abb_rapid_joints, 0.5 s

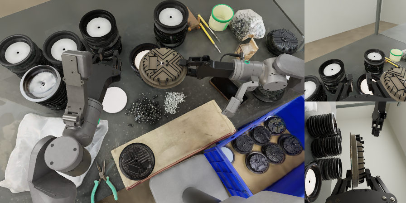R joints 73 63 -74 -111 -4 -12 3, 485 -28 294, 50 87 0, 4 -2 100, 29. L joints -81 65 55 -109 -98 36 11, 554 152 375, 81 -55 -17, -56 -83 1, 29. Camera 267 159 790, 30 -12 -95, -41 -91 -1
T_ROB_R: MoveAbsJ [73.0,62.9,-73.9,-111.0,-3.6,-11.6,2.9], vmax, fine, tool0;
T_ROB_R: g_MoveTo 28.7;
T_ROB_L: MoveAbsJ [-80.6,65.2,55.3,-109.0,-97.9,35.8,10.9], vmax, fine, tool0;
T_ROB_L: g_MoveTo 29.1;

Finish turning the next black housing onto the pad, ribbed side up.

T_ROB_R: MoveAbsJ [73.1,62.8,-75.4,-111.4,-7.5,-13.3,2.8], vmax, fine, tool0;
T_ROB_R: g_MoveTo 0.0;
T_ROB_L: g_MoveTo 29.7;
